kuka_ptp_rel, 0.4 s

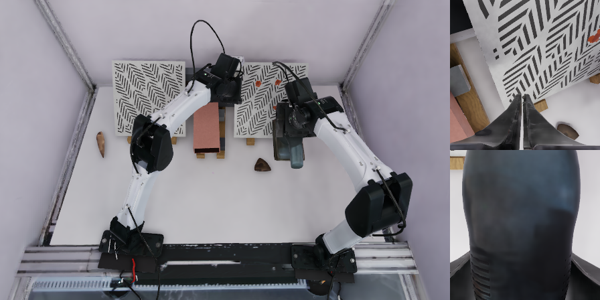R joints 23 91 86 -56 12 16, 347 -186 204, 53 0 -85, 7 -100 5, 66. L joints -30 133 127 -40 3 -22, 505 -8 166, 59 -40 -70, -26 -92 30, 0. Camera -173 -6 928, 51 4 -86, 8 -100 0

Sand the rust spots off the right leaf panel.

R: PTP_REL {A1 0.01, A2 -1.30, A3 1.25, A4 1.62, A5 0.52, A6 -0.11}
R: GRIP(25.0)
L: PTP_REL {A1 -0.03, A2 -0.07, A3 -0.09, A4 0.11, A5 0.08, A6 -0.11}
